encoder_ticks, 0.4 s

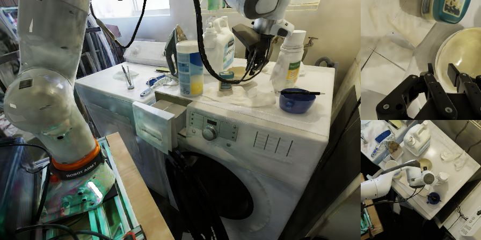R joints -3 28 -1 -87 19 118 5, 707 9 81, 6 27 -96, 31 91 27, 28. Camera 89 -482 354, 38 73 -57, 86 -51 -8
2011,2363,2032,1054,2268,3389,2100,28

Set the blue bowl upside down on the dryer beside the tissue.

2022,2382,2037,1022,2271,3456,2099,27
